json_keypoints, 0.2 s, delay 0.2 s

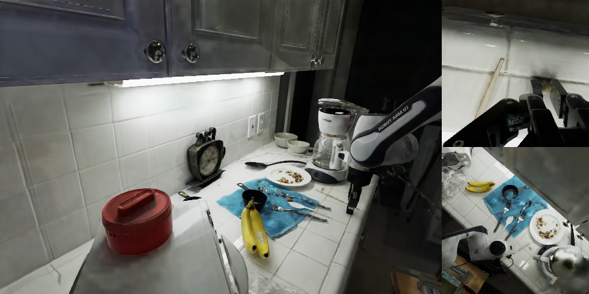R 294 -336 12, 2 0 -100, 5 100 0, 13. Camera 395 525 506, 41 -85 -34, -90 -44 2
{"arm": {"points": [291.9, -335.7, 132.4, 293.0, -352.1, 12.4, 294.6, -319.5, 12.4]}}

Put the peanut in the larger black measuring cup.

{"arm": {"points": [291.4, -336.7, 167.7, 291.3, -352.7, 47.7, 292.9, -320.7, 47.7]}}
